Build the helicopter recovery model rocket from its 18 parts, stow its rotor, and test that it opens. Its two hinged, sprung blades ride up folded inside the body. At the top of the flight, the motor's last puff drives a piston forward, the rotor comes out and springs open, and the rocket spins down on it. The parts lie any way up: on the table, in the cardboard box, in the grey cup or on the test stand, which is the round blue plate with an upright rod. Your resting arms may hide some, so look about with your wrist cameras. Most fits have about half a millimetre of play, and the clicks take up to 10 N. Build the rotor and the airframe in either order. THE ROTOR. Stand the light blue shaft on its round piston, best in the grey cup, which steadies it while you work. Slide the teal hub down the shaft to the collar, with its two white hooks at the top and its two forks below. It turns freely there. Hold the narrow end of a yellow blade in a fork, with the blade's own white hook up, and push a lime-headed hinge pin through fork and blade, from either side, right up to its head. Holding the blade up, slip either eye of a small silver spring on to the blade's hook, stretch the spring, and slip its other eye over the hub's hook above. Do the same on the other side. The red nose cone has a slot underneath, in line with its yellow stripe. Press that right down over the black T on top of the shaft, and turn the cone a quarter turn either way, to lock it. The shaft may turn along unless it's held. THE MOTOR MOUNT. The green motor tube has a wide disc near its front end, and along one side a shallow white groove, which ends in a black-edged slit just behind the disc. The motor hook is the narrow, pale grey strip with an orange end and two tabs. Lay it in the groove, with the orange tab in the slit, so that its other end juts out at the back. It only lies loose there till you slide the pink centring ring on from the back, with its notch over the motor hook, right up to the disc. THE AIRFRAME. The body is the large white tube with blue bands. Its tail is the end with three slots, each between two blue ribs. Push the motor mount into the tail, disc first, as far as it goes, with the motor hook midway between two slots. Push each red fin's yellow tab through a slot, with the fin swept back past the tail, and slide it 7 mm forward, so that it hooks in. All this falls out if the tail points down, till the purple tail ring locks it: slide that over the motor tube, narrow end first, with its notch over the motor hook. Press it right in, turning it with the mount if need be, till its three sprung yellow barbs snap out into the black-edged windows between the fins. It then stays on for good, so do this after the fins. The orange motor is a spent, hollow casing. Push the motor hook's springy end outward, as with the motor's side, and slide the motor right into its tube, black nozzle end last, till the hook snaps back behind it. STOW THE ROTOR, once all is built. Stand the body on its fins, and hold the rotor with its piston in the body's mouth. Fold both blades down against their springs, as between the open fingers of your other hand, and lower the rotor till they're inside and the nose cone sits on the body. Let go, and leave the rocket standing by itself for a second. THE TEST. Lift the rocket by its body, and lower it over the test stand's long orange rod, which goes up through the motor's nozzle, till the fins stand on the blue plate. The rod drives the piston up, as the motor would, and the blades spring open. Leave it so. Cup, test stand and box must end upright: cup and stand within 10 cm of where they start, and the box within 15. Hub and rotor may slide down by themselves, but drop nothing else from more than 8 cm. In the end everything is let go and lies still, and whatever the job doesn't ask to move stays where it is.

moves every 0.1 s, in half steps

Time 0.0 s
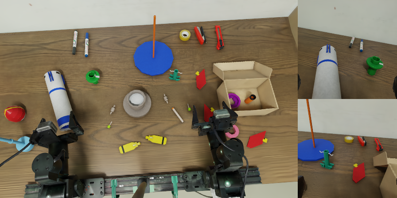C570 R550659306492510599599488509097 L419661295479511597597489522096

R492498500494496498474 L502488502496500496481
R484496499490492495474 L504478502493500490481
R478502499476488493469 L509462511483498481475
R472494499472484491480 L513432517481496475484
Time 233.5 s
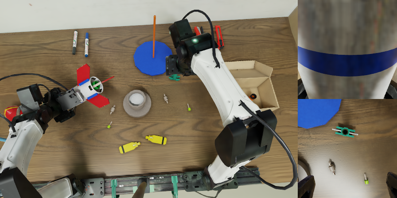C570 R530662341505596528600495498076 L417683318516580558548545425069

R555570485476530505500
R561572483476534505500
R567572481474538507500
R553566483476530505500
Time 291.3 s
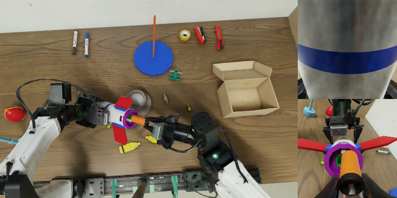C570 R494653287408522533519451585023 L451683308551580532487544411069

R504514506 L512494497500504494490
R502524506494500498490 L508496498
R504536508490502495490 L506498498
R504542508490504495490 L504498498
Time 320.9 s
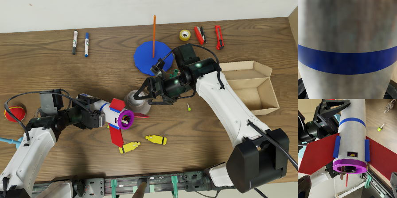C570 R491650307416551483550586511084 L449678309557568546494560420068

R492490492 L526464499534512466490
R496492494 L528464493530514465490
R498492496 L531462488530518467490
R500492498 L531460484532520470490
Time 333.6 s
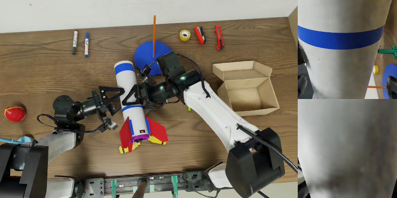C570 R480654304415550482548587512069 L476654312594502535499600496082

L475484489506502500500
L479486489506502500500
L479486489506502500500
L482486491
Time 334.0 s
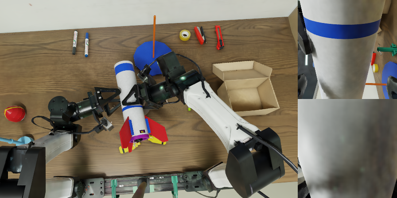C570 R480654304415550482548587512069 L473654311594502535499600496082

L484486491506506500500
L487484489506508500500
L488484491506506500500
L492484494506504500500
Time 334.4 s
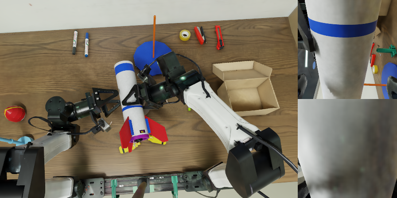C570 R480654304415550482548587512069 L472654310595502532499600496082

L494484496506502500500
L494484498506502500500
L494484500506500500500
L494484500506500500500
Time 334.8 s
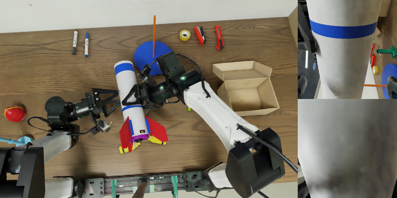C570 R480654304415550482548587512069 L472654310595502532499600497082

L494486500
L496490500
L498494502
L500496502
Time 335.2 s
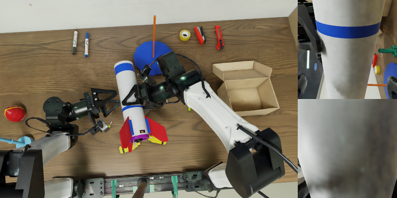C570 R480654304415550482548587512069 L471653309595501532499600498082

L500496504
L500496504
L500496504
L500496504
L500496504
L500496504
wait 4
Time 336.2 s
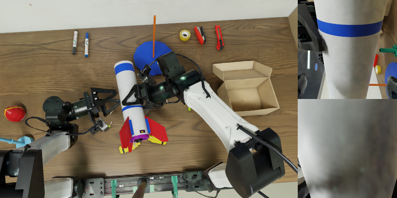C570 R480654304415550482548587512069 L471652310595501532499600499082

R491500520510498501490 L487490519502492500464
R482502537518496503490 L472480541504484500464
R477502553528496503490 L449482551500474502472
R473508563532496504490 L433490551494470502488
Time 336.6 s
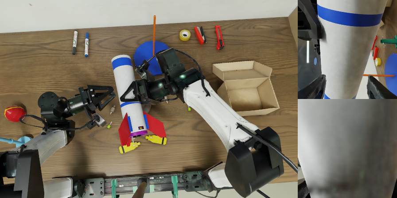C570 R479652308414549487545586522069 L466651315592502539499600496039

R475520561530498502490 L430496544494470502495
R477522561530498500490 L426496540494470502500
R477520563530498500490 L422498538492468502500
R475516563532498500490 L422494534492468502500
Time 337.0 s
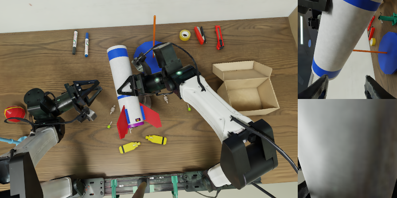C570 R475652317412547494542583537069 L453651321584506554500599488036

R473514565534500500490 L420494530492468502500
R473514565534500500490 L417494526492468502500
R473514563532500500490 L417496522492470502500
R471514563534500500490 L417496518492470502500
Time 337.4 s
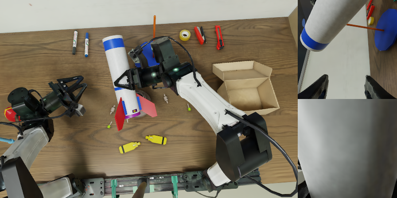C570 R472651325411545502539576552069 L439652325574511567504598480036

R469514562536500500490 L415496512492470502500
R469514560534500498490 L417496510492470502500
R469512560534502498490 L418494504490470501500
R467510562536502498490 L416494498490470501500
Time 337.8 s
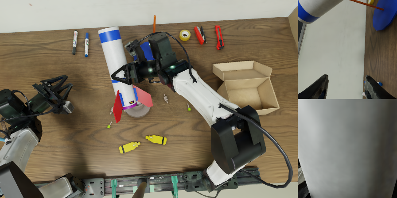C570 R469650333409541510537567564069 L425652325562516577510595472036

R467508560536502498490 L418494496492472504500
R467510560536502500490 L418494492492472504500
R467510562538504500490 L417496486490472501500
R467512560536504500490 L421494482492472502500
